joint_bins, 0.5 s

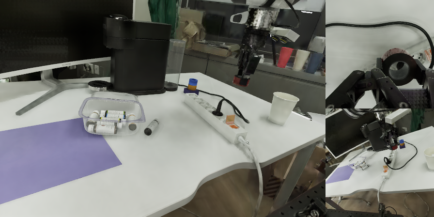R joints -22 22 -11 -119 9 141 -92, 496 -313 161, 1 1 -100, -80 60 0, 51. Camera 54 282 335, 76 -50 -42, -50 -86 12

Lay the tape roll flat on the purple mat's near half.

151 110 130 103 122 135 187 32
